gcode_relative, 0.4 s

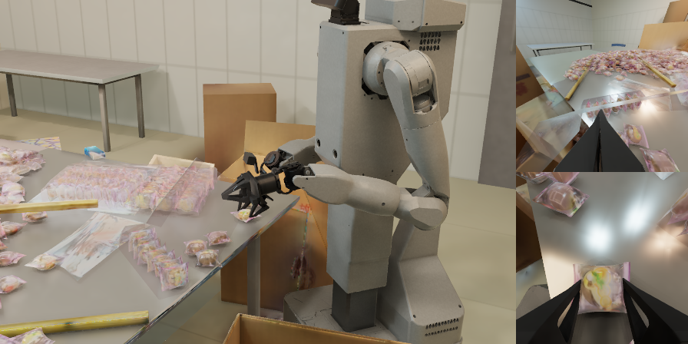R 347 -184 22, 63 21 -75, 33 -94 0, 59. L 516 134 235, 98 -7 -18, -7 -100 1, 0. Camera 971 1634 876, -32 -88 -34, -94 35 0

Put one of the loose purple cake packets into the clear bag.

T1 G91 G1 X-0.3 Y-0.2 Z-0.2 A0.1 B0.0 C0.2 S56.2
T2 G91 G1 X44.5 Y8.9 Z23.1 A0.2 B0.1 C0.0 S0.0
